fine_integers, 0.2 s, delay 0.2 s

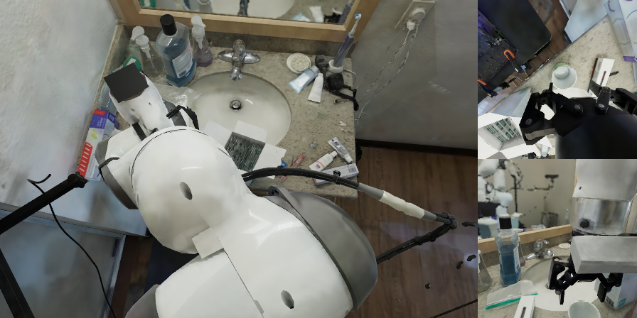R 333 247 125, 3 2 -100, 58 82 3, 88. Camera 43 26 909, 33 1 -94, 8 -100 1
33269,24691,12474,9415,29721,383,8800

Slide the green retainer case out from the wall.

38114,28250,14419,9140,28463,1840,4808
